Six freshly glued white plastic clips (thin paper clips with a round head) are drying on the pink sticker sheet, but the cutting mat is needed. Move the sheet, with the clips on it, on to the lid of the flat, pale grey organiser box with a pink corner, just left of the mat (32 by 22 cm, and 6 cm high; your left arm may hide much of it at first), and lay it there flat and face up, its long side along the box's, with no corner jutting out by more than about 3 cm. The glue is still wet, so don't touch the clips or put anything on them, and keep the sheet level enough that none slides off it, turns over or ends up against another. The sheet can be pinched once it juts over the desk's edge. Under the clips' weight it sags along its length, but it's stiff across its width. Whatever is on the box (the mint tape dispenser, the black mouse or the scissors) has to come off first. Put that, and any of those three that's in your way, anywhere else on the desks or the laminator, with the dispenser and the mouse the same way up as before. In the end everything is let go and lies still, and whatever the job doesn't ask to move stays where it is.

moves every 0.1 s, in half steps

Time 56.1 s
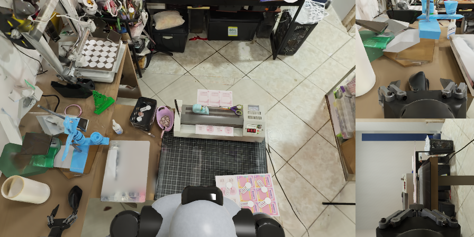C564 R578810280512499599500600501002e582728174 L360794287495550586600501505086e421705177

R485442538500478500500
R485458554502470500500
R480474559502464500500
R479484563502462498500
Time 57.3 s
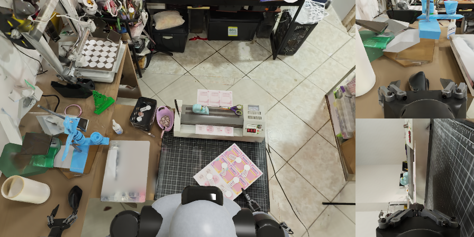C564 R567801307452498588498600501002e617727193 L360794287495550586600501505086e421705177

R497500518500490498500
R495500515500490498500
R497500516500490500500
R498500512500492500500
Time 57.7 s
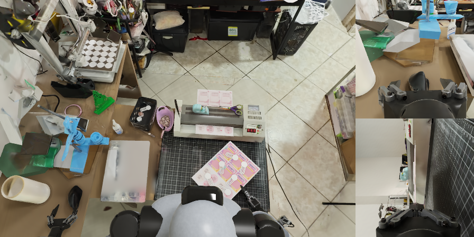C564 R566801310446498584498600501002e620728197 L360794287495550586600501505086e421705177

R498500512500494500500
R499500508
R499500508500496500500
R499502508500494500500
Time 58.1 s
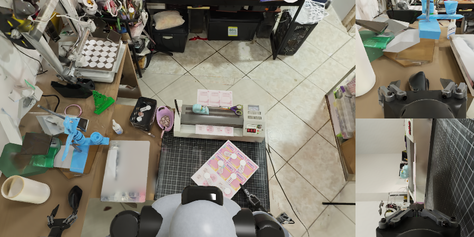C564 R565801312443498582498600501002e622728199 L360794287495550586600501505086e421705177

R501500508500494498500
hold
hold
hold
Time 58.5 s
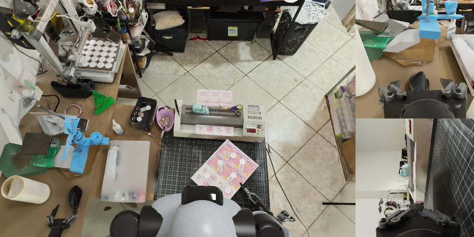C564 R565801313442498581499600501002e623729200 L360794287495550586600501505086e421705177

hold
R492502501
R483502503500496500500
R460498507500492502500
R445498511500490500500
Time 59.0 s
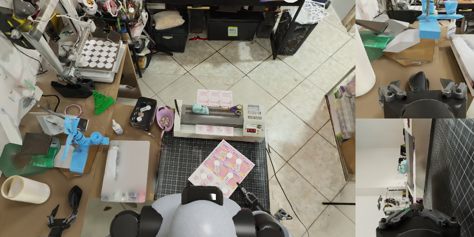C564 R560802313439499579499600500002e623731201 L360794287495550586600501505086e421705177

R435496511502488500500
R431494513502488502500
R429494514502488502500
R429494514502488502500
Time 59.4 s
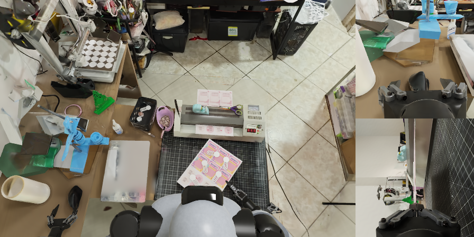C564 R546802315432499573499600501002e623736204 L360794287495550586600501505086e421705177

R431496515502488502500
R431496513502488500500
R431494513500488500500
R429494514500488502500
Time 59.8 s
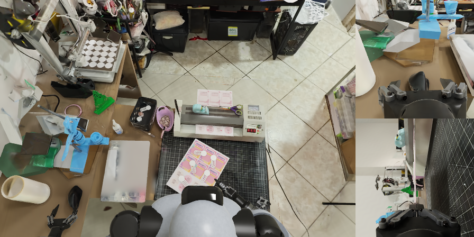C564 R532802317426499567499600500002e621743207 L360794287495550586600501505086e421705177

R429494514502488502500
R431494515502488502500
R431494513502488502500
R429494512502488500500
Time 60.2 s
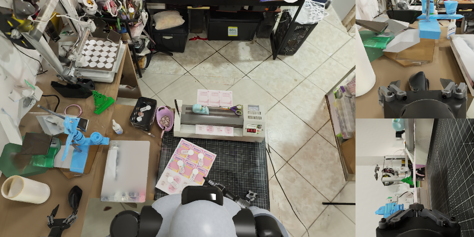C564 R518802319420499560499600500002e618752210 L360794287495550586600501505086e421705177

R429494514500488500500
R431492515502488502500
R431492515502488502500
R431498515500488502500
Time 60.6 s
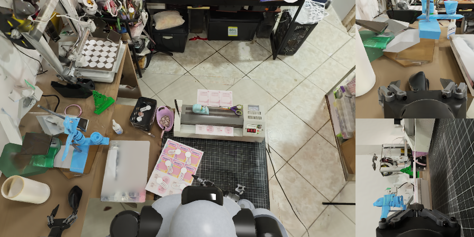C564 R504801322415499552499600500002e614761215 L360794287495550586600501505086e421705177

R431496515502486502500
R431498513502486500500
R431498513500488500500
R431498513500488502500e484538548
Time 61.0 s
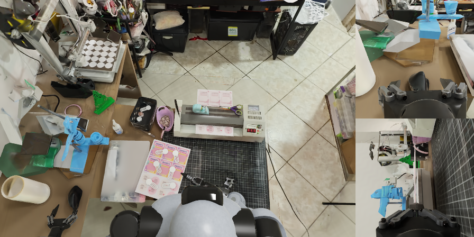C564 R490801324410499544498600500002e608770222 L360794287495550586600501505086e421705177

R431496515502488500500e488536557
R431498515500488500500
R429496512500488502500
R431498513500488502500
